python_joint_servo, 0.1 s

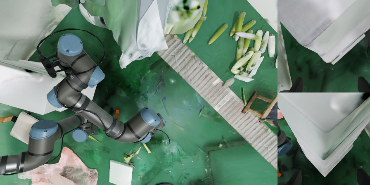R joints -50 -114 -34 -113 123 -77, 483 174 812, -26 52 -81, 87 48 3, 87. L joints -12 -98 -46 -135 73 138, 298 632 809, 25 -23 -94, -84 -53 -10, 87. Camera 452 -213 1565, -10 0 -99, 1 -100 0
right.servo_j([-0.872, -1.996, -0.596, -1.974, 2.146, -1.350])
right.gripper.move(0.087)
left.servo_j([-0.205, -1.711, -0.802, -2.353, 1.272, 2.405])
left.gripper.move(0.087)

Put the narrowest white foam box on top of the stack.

right.servo_j([-0.877, -2.000, -0.590, -1.978, 2.149, -1.355])
right.gripper.move(0.088)
left.servo_j([-0.200, -1.711, -0.801, -2.356, 1.275, 2.411])
left.gripper.move(0.088)
